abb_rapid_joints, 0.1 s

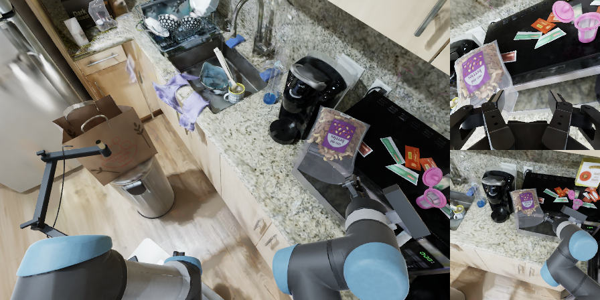R joints -231 -106 112 -134 -52 -8, 519 -186 371, 78 1 -62, -30 -87 -39, 59. Camera 163 -30 917, 42 29 -86, 57 -82 0
MoveAbsJ [-230.8,-106.1,112.0,-134.3,-52.2,-8.4], vmax, fine, tool0;
g_MoveTo 58.9;

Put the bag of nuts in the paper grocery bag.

MoveAbsJ [-237.2,-111.3,121.9,-140.6,-38.8,1.7], vmax, fine, tool0;
g_MoveTo 60.1;
